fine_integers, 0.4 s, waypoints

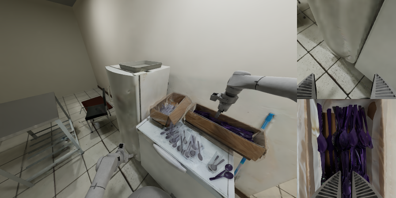R 586 -565 181, 18 -19 -96, 60 -76 26, 20. L 445 224 -177, 50 0 -87, 0 -100 0, 119. Base. Camera 58 25 663, 86 -1 -52, 0 -100 1
58638,-56491,18080,27338,9509,1566,2046,44498,22418,-17716,30310,10,8119,11914,0,0,0

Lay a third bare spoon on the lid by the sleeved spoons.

60795,-58116,8950,27661,9865,1334,2178,44508,22420,-17696,30311,10,8117,11922,0,0,0
